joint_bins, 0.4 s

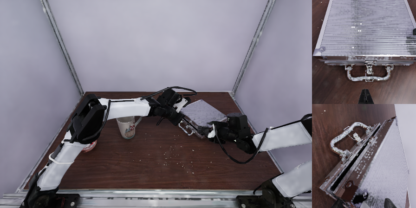R joints 20 83 20 29 -6 -69, 328 -262 71, 74 37 -55, 64 -15 76, 54. L joints -54 137 115 -21 1 1, 370 -120 109, 41 -60 -68, -83 -56 0, 0. Camera -178 6 652, 77 1 -63, 1 -100 0

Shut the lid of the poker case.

127 128 122 129 125 125 146 128 128 127 128 128 128 0
